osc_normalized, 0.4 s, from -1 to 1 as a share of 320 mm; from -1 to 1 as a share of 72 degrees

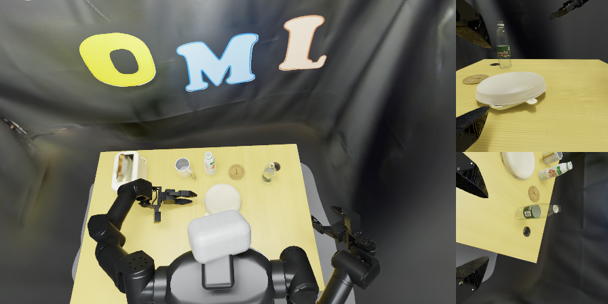R 270 -442 247, 77 31 -56, 37 -93 -1, 92. L 403 126 103, 0 -93 -37, 0 37 -93, 92. Camera -26 -30 1389, 47 -2 -88, -5 -100 -1

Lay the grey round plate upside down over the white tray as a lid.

done
